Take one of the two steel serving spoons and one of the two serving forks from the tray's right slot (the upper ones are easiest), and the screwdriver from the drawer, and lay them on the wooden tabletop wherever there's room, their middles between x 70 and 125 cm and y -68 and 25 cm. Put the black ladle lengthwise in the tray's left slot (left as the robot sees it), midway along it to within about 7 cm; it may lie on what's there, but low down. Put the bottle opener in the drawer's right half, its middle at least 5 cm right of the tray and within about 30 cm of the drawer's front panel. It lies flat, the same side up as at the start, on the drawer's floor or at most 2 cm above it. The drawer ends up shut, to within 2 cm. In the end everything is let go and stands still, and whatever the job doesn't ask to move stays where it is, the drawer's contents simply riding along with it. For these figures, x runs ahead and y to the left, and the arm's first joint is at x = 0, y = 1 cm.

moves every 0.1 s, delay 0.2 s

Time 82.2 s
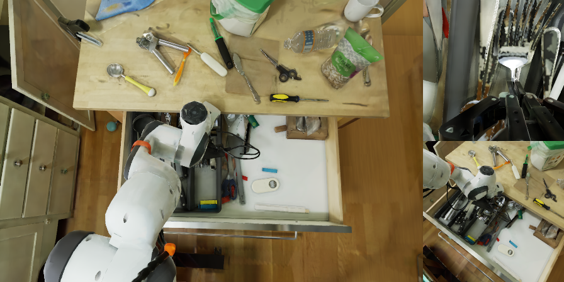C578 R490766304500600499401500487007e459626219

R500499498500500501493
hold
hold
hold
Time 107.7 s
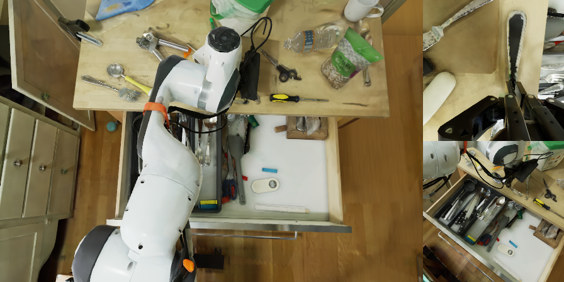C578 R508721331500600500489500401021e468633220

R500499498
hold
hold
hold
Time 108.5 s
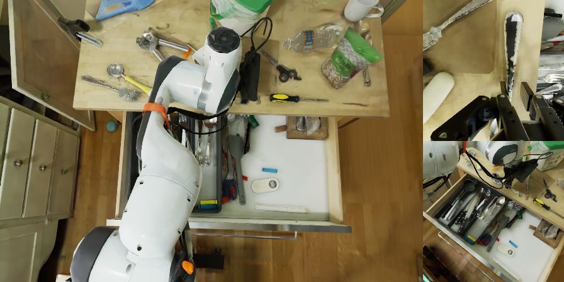C578 R508721330500600499489499401025e467631219

R501469476501509501500
R502468462501512501500
R501471452502514502500
R499480446501515502500
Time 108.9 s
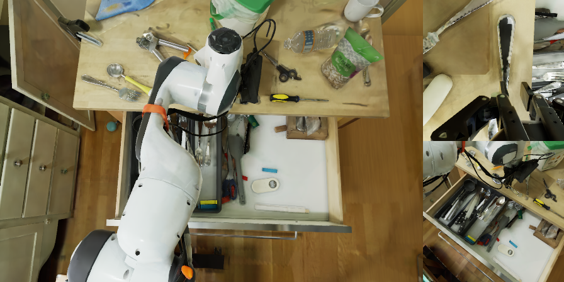C578 R509716327500600500482500402025e467627215

R497490455501512502500
R496496455501513502500
R495500454501514502500
R496501453502515502500
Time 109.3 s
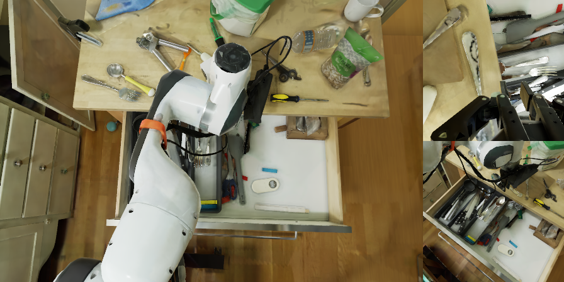C578 R511710314499600502468501405025e465615206

R497501450502516502495
R497501448502517502495
R497501448502517502495
R496500461502512502500
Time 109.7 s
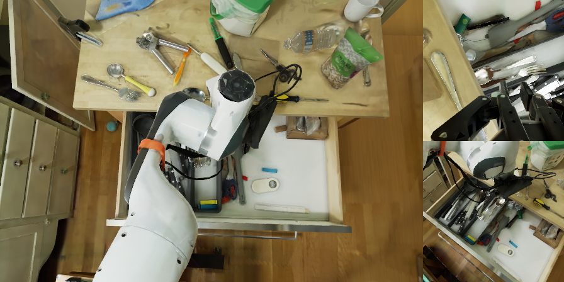C578 R512712300498600503453502412020e462607197

R496500462502512502500
R497501461503513501500
R498502457503515501500
R498500465502512501500
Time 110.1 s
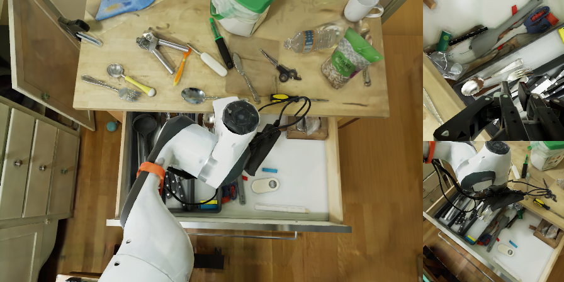C578 R512713287497600504440502420019e459601189

R497499464502512501495
R498499463503513501495
R499500459503515501500
R499499467502512501500
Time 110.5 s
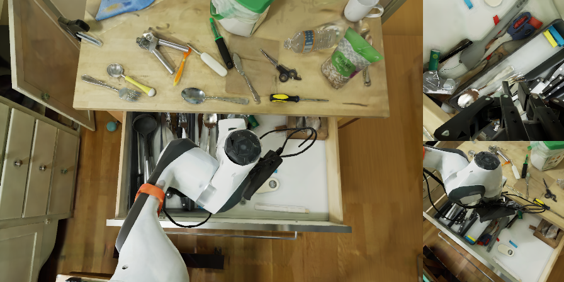C578 R513715273497600506428502431014e456596180

R499499466502512501500
R499499465503513501500
R500500460503515501500
R501498468503511501500
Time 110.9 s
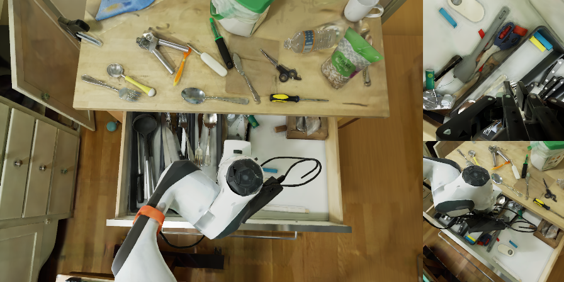C578 R513716261497600508419502442014e453594173

R501498467503512501494
R501498466503513501494
R502499461503515501500
R501498470502511500500
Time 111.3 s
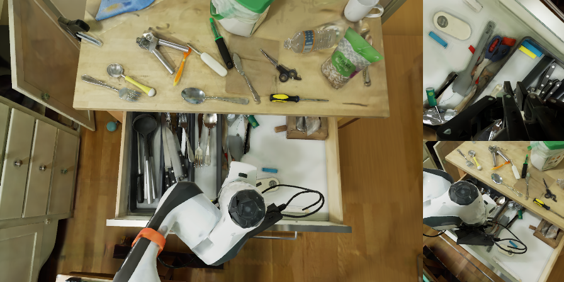C578 R514718251496599510412502452008e450592167

R502497469502511500500
R502497467502513500500
R503498462503515501500
R503497470503511500500
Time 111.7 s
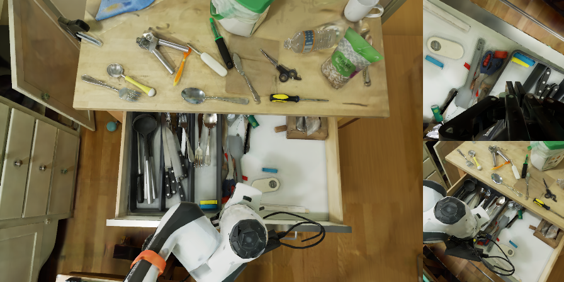C578 R514719239497599511406501465008e447591161

R504497468503512500495
R504497467503513500495
R505498462503515500500
R504497471502511500500
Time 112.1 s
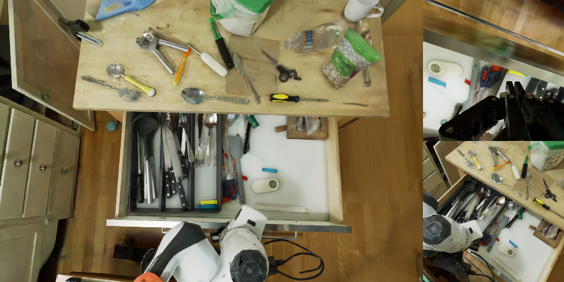C578 R515721228497599513402500478002e443590155

R504502471502513500500
R505507471503516500500
R506510473502515500490
R506520477502511500497
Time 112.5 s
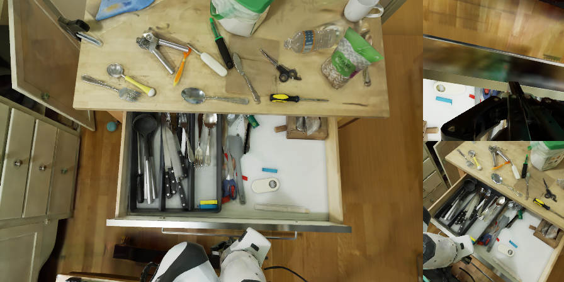C578 R515723217499599515400500493003e440590150

R507528483501506500497
R507535487501503500500
R509543494
R510549501
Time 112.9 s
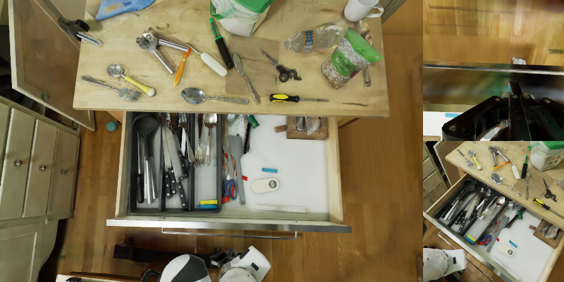C578 R515732208500598518400499506000e443590152

R511550506499497499500
R512542508498496499500
R513537508497496499500
R516531511498496499500
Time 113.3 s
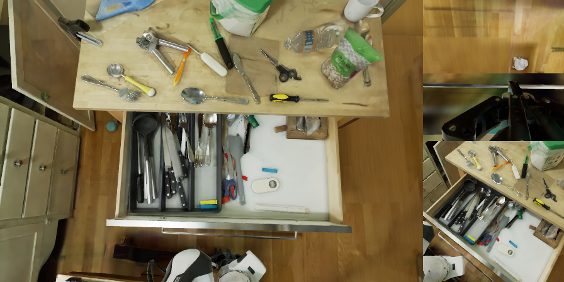C578 R513743207500598519400498508000e450591159

R517527513499496499500
R516524515499496498500
R515522516499495498500
R513519516499495499500
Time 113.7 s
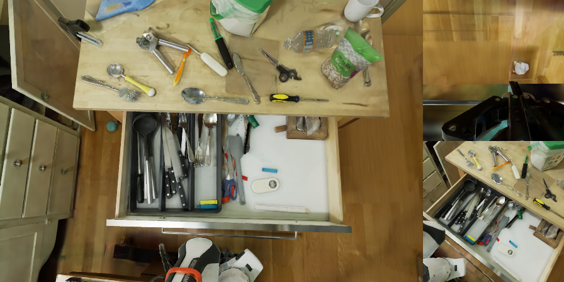C578 R514751206500598518400498508000e457594169

R513517516499495499500
R514515516500496499500
R514514516500496499500
R513514515501496499500
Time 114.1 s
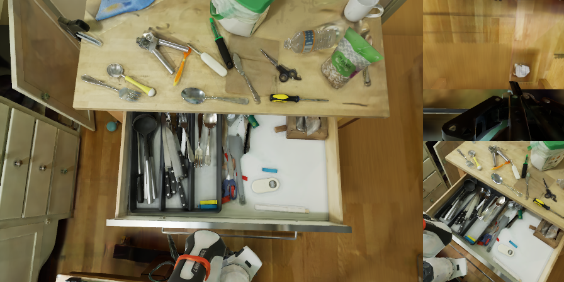C578 R514755206500599516400499507000e460595174

R513512514501496499500
R513509514501496499500
R513507514501497499500
R513505515501497499500
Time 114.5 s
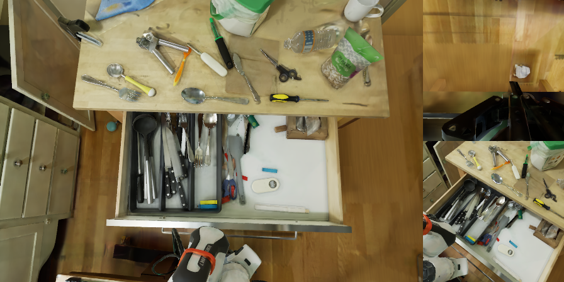C578 R514757206500599516400499507000e462597177

R513504515501497499500
R512504515501496499500
R511504513501497499500
R507504508
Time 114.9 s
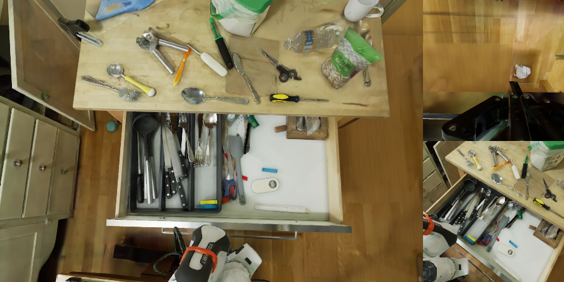C578 R516758208500599517400500505000e463598178

R504503504
hold
hold
R498497500
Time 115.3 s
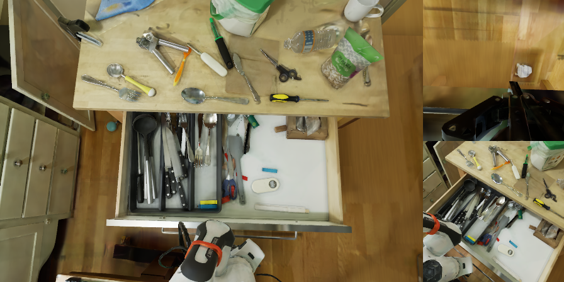C578 R517759210500599517400500504000e465599180

R498497500
R498497500
R498497500
R498497500
R498497500
R498497500
R498497500
R498497500
R497498499
R497499499
R497500499
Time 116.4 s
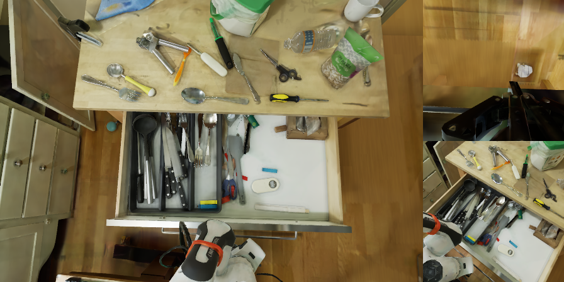C578 R518759210501599517400500504000e465599180

R498500499
hold
hold
hold
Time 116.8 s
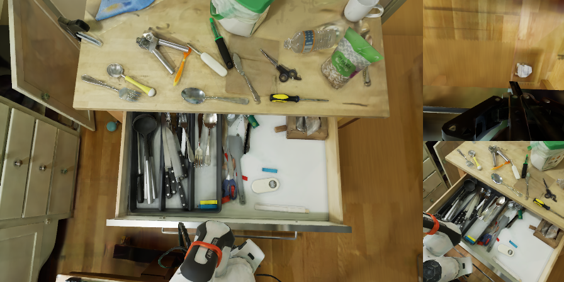C578 R517758210501599517400500504000e464599180

hold
R500500508
R500500516
R501500523
R502500529
R503501535
R504503538501500501500
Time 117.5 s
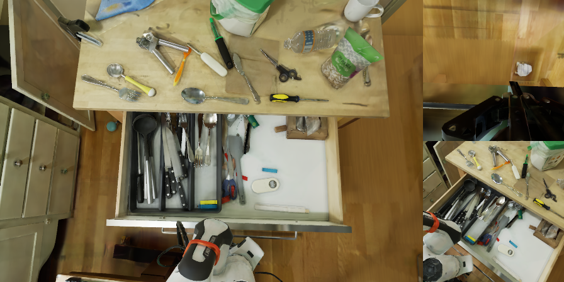C578 R517758213501598518400500504000e464599180

R505503548502500500500
R506503560504499500500
R506503559504499500500
R506503566504499500500
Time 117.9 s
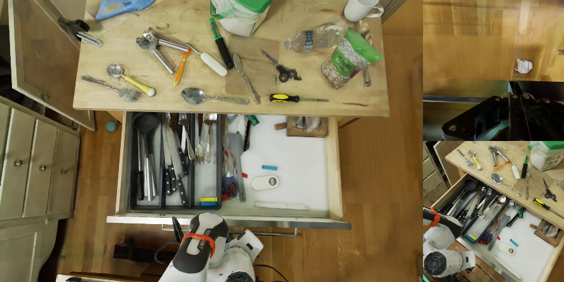C578 R516757220501598518400500505000e463599183

R507503569505500501500
R507503570505500501500
R507503572505500501500
R507503573506500500500
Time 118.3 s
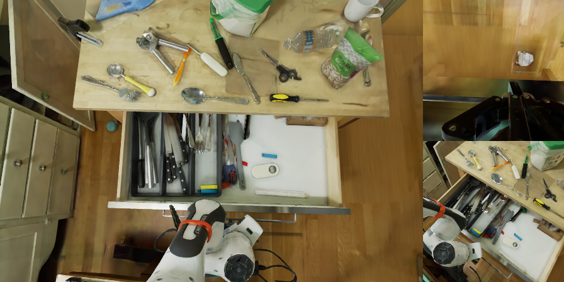C578 R517757232500598521400500504000e464601186

R507503571505500500500
R507504572506500500500
R507504572506501500500
R508504571506501500500
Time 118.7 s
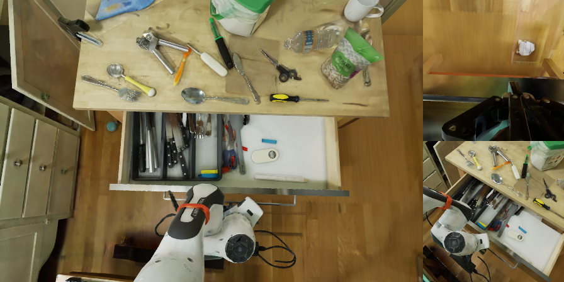C578 R517757248500597526400499503000e465604192

R508504572505501500500
R508504572505501500500
R508504571505500500500
R508504572505500499500
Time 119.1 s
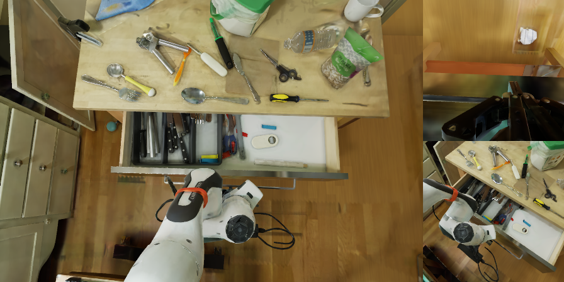C578 R517757262500596530400499504000e465608197

R508504572505500499500
R508504571505500499500
R509504572505500499500
R509504572505500499500
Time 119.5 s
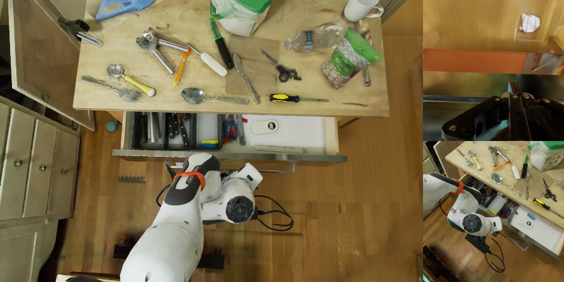C578 R518757277500594533400499504000e466612203

R509504571505500499500
R509504572506499499500
R509504573506499499500
R509504568505500499500
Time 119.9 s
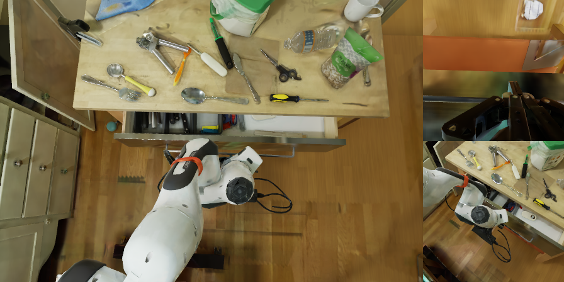C578 R518757289500593537400499504000e466616207

R509505568505500499500
R509505568505500499500
R509505562504500498500
R509505557504500498500
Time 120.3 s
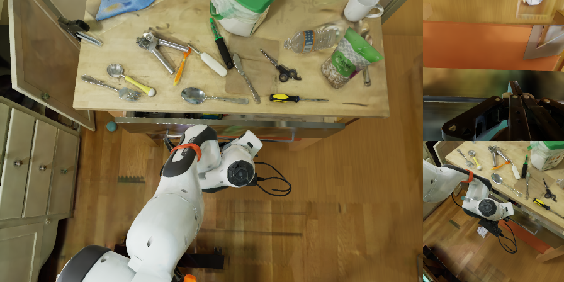C578 R519757305500591541400498504000e467622213

R509505548503500498500
R509505541
R509505536
R508506533
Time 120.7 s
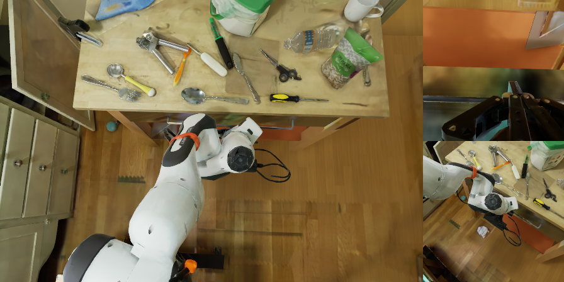C578 R519757314500590543400498504000e467626216

R508506528
R507506524
R506502509
R504499494
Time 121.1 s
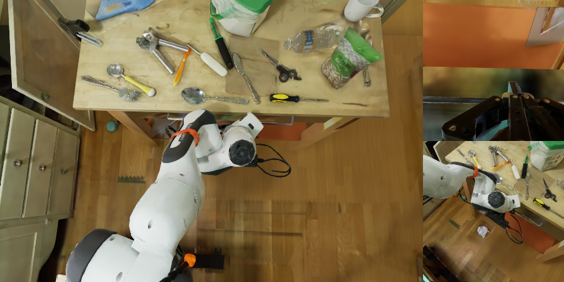C578 R520757316500590543400497504000e467628217

R504496479
R503496477
R500485461500499498521
R497474449499499498521
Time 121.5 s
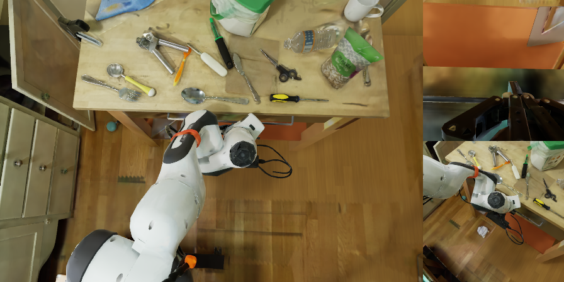C578 R521756314500590544400498505000e467626215

R495457445499499499540
R493444445499499499540
R491435448499499499540
R489433448499498500540
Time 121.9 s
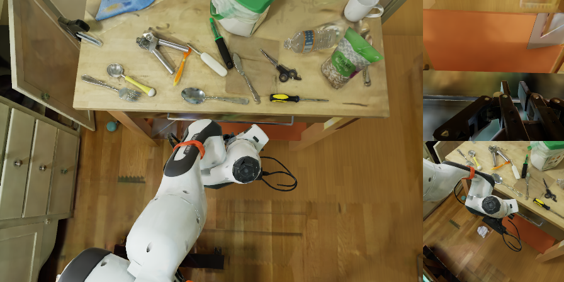C578 R523745303502590544400499506029e465616206

R488455459498498501540
R488477471497499501540
R489497482496499501533
R492509490496499500523
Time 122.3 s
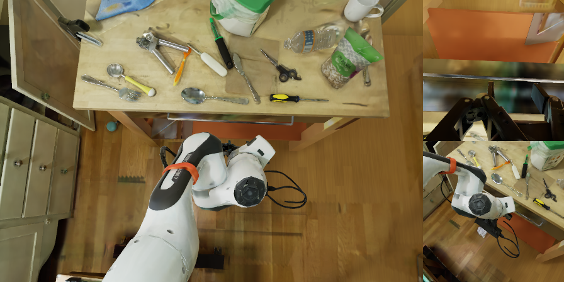C578 R522726292502588547400500504064e460604194

R495513494496499500514
R497511496497500500506
R500509498
R501506500
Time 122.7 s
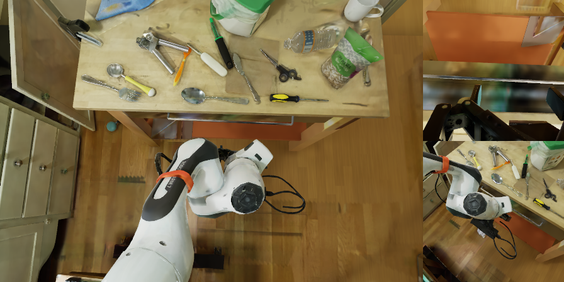C578 R519727289501590544400499504087e459602191

R503504502
R503503502
R503501503
R503500504
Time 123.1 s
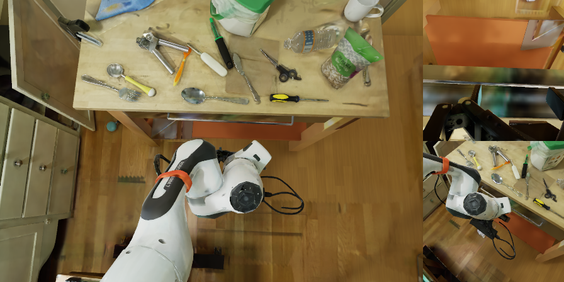C578 R519728289501590543400499504087e459602192

R503499504
R502499504
R502499503
R501500502
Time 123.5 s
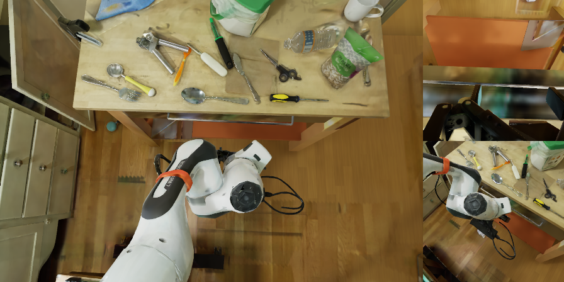C578 R520728289501590543400499504087e459602192

hold
hold
hold
hold
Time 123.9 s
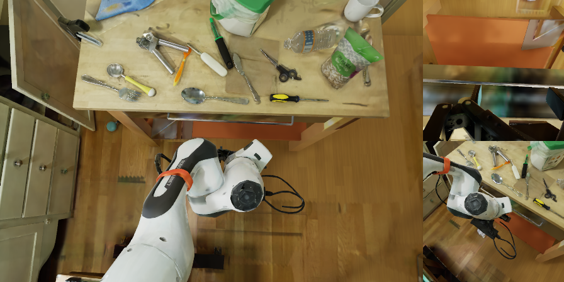C578 R520728290501590543400499504087e459602192

hold
hold
hold
hold
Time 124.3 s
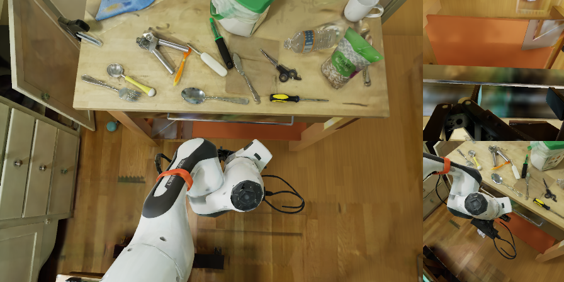C578 R520728290501590543400499504087e459602192

hold
hold
hold
hold
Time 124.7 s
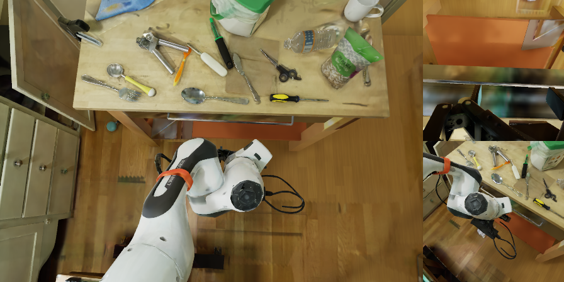C578 R520728290501590543400499504087e459602192

hold
hold
hold
hold
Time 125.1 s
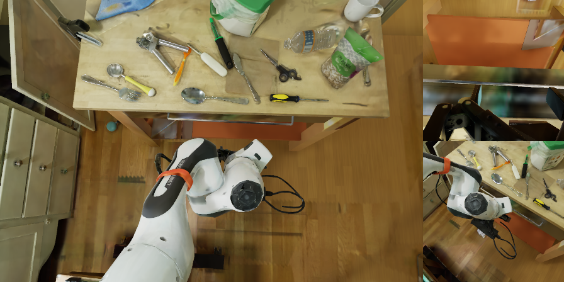C578 R520728290501590544400500504087e459602192

done
